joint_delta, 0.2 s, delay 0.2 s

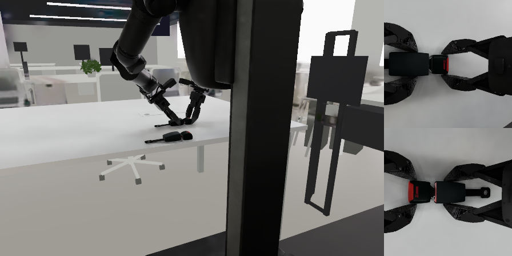R joints -49 -18 53 -59 19 21 71, 528 -98 13, -1 34 -94, 100 4 1, 51. L joints -54 14 -66 -49 9 16 -55, 527 -24 14, 1 -61 -79, -100 -2 1, 50. Camera -782 470 373, 88 -39 -27, -41 -91 0

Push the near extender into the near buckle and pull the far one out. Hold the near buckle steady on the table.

R499476494505491475508477 L500500500501499501502477
